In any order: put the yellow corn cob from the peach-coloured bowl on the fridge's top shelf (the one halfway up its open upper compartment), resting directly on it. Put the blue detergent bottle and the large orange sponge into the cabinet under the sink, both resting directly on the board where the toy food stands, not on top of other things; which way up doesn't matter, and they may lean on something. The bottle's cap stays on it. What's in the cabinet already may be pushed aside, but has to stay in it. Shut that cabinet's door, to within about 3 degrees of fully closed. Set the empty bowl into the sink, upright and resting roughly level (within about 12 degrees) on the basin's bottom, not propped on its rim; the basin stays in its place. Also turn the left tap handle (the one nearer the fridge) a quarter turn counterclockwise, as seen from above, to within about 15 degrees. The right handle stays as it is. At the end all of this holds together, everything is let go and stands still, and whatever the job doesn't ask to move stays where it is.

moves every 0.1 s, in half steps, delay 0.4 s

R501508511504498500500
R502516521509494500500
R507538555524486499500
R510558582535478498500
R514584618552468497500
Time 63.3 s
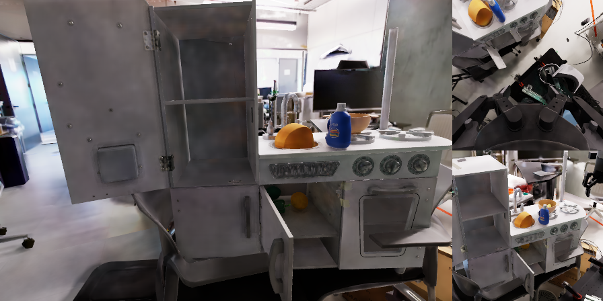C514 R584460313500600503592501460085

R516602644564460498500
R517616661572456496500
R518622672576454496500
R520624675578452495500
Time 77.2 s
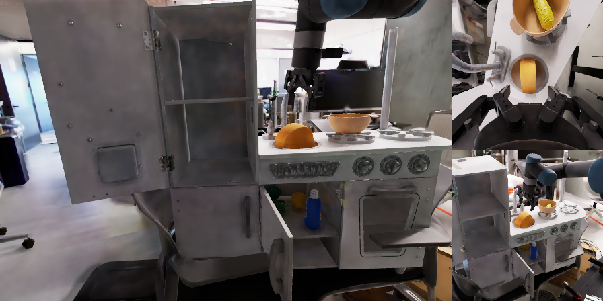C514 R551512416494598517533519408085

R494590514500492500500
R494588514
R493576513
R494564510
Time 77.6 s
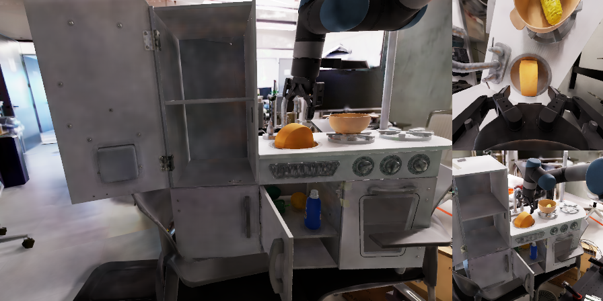C514 R550519418492598518537520409085

R494546505500498500487
R496530502500498500487
R496518500500500500487
R497510499
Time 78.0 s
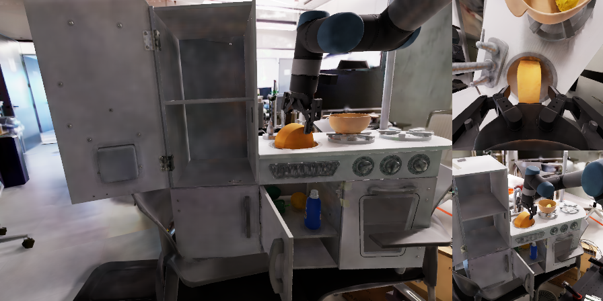C514 R550529420492598518539520410085

R496506497
R496504497
R496502497
hold
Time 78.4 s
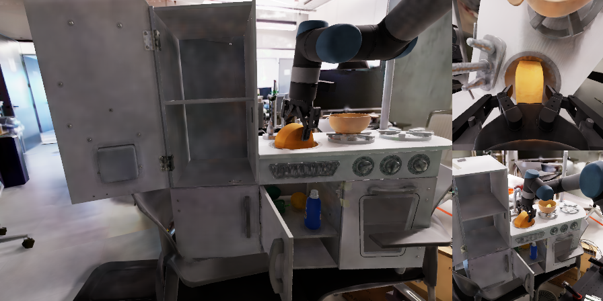C514 R550533421492598518539520410073

hold
hold
hold
hold
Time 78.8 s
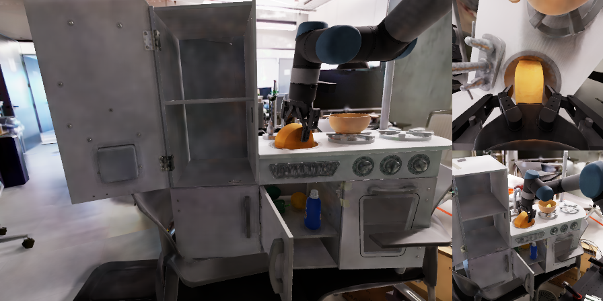C514 R549533421492598518539520410072

R503500501500500500460
R503500501500500500460
R501500502500500500460
R501500502
R501500502500500500460
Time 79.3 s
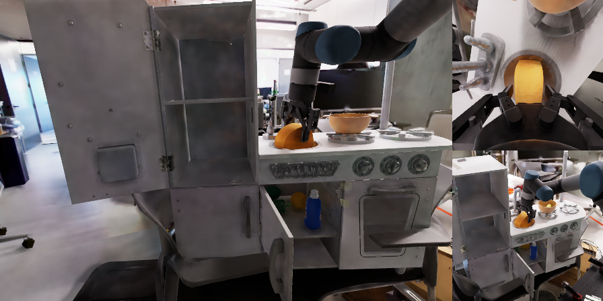C514 R549533420492598518539519410072

R500500500500500500460
R500500500500500500460
R502500499500500500460
R502500499500500500460
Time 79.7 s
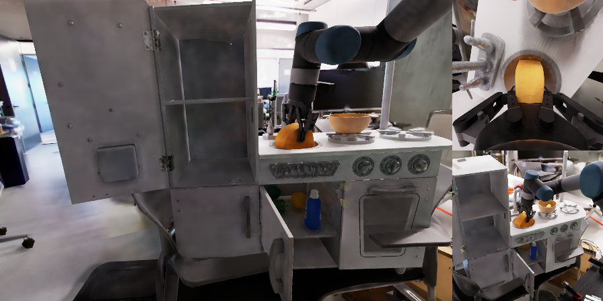C514 R549533420492598518539519410042

R500500500
hold
hold
hold
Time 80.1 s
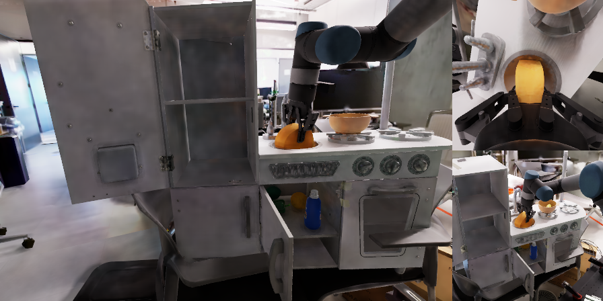C514 R549533420492598518539519410040

R500500500
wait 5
R501482497
R501466497
R501426493
R501386493
R499362476504494498490
R498350461506488495490
R498380419512472488490
R495414382517458480490
R492454341522444471490
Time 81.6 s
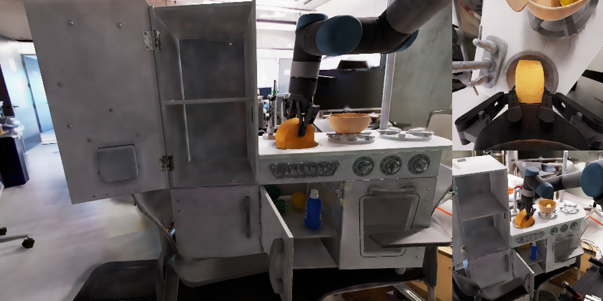C514 R549527420492598517539519410040

R490484313524434468490
R491506297527426464490
R490520286528422462490
R489558302528418462490
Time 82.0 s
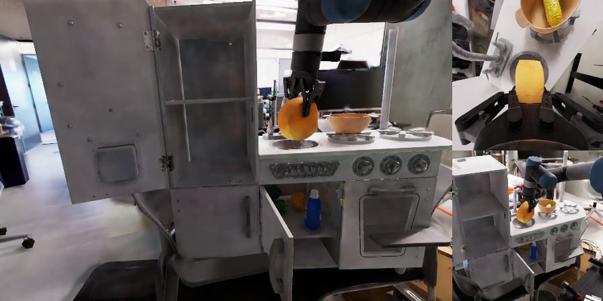C514 R549513412494598520549520415040

R488590318528416462490
R489634365525422465490
R490666407521428470490
R488688448516436474490
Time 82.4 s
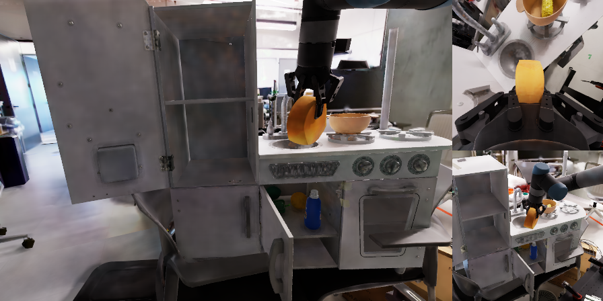C514 R548513389501596530574519435040

R488704477513444478490
R487712497512448479490
R489718510511452481490
R487710538521456483490
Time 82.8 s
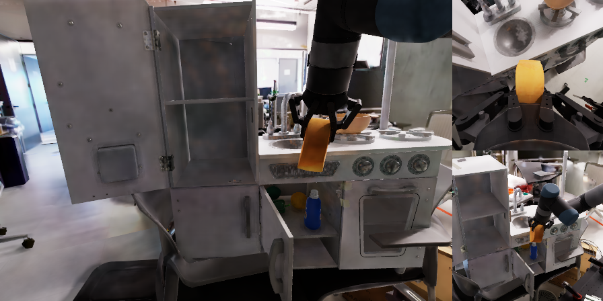C514 R547528371503592540593512465040

R486700561529460486490
R486666580535468489490
R486636594541476493490
R490598583537484497490
